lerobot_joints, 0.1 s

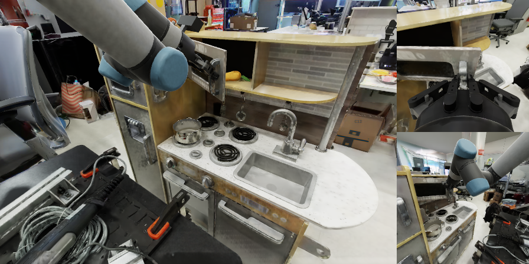R joints -183 -56 104 -186 -104 12, 749 28 401, 71 -29 -64, -38 -92 0, 17. Camera 260 -327 581, 64 54 -55, 63 -77 -3
{"j1.pos": -183.4, "j2.pos": -56.4, "j3.pos": 103.7, "j4.pos": -185.8, "j5.pos": -104.5, "j6.pos": 12.4, "grip.pos": 20}

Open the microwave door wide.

{"j1.pos": -181.4, "j2.pos": -57.5, "j3.pos": 105.2, "j4.pos": -185.2, "j5.pos": -108.1, "j6.pos": 15.9, "grip.pos": 0}
